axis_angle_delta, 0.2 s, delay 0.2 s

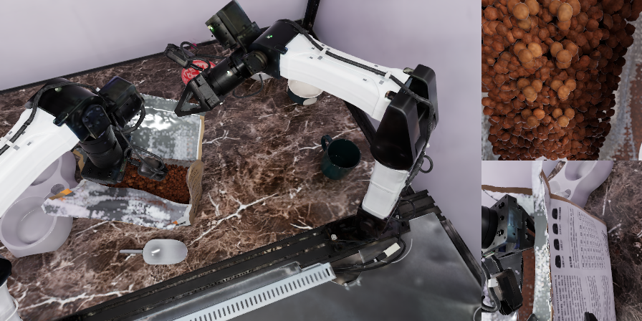R 322 -47 260, -4 85 -52, 65 -38 -66, 31. L 263 126 176, 3 10 -99, -89 46 2, 23. Camera -72 -34 790, 41 -15 -90, -32 -95 1

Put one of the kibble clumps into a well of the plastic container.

right position: -0.2 0.1 0.1; rotation: -0.01 -0.60 0.80 0.5; gripper: 3.1
left position: 0.1 0.3 -2.4; rotation: 0.97 0.22 0.12 0.4; gripper: 2.4
